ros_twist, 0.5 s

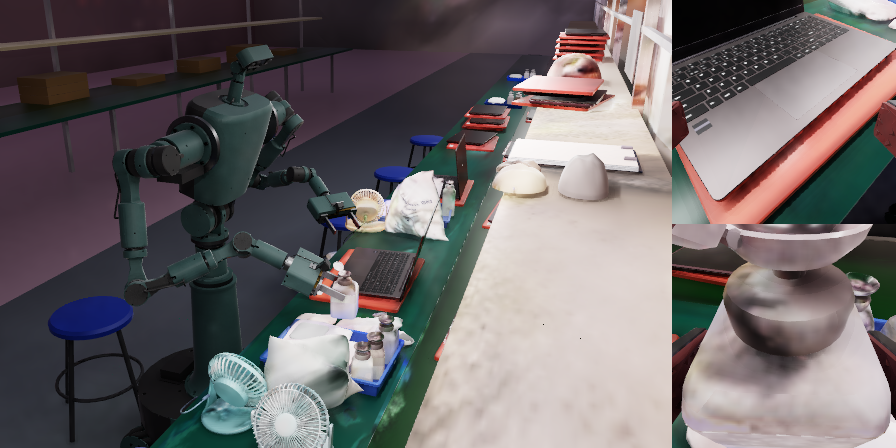R 485 -312 148, 89 18 -41, 19 -98 0, 65. L 314 211 110, 69 -57 -44, -64 -77 0, 86. Camera 965 -1677 853, -32 88 -34, 94 34 0

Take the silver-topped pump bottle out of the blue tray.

right_twist: {linear: {x: -0.181, y: 0.183, z: -0.018}, angular: {x: -0.01, y: 0.01, z: 0.55}}
right_gripper: {position: 0.040}
left_twist: {linear: {x: 0.000, y: 0.000, z: 0.000}, angular: {x: 0.00, y: 0.00, z: 0.00}}
left_gripper: {position: 0.086}
